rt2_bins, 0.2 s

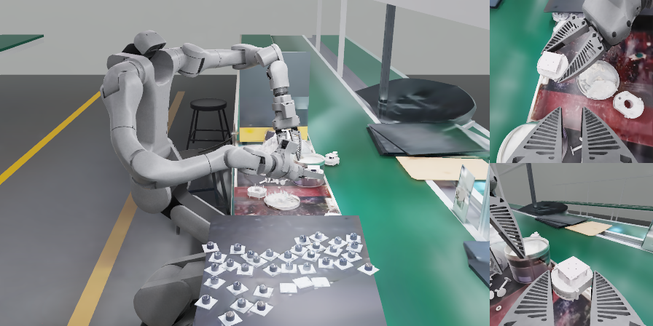R 564 133 112, 42 83 -38, 89 -45 1, 74. L 470 203 137, 28 -25 -93, -84 -53 -11, 35. Camera 963 -1665 818, -32 88 -34, 94 35 0

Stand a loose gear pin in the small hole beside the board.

0 138 140 144 129 123 126 153 106 144 106 142 125 150 178
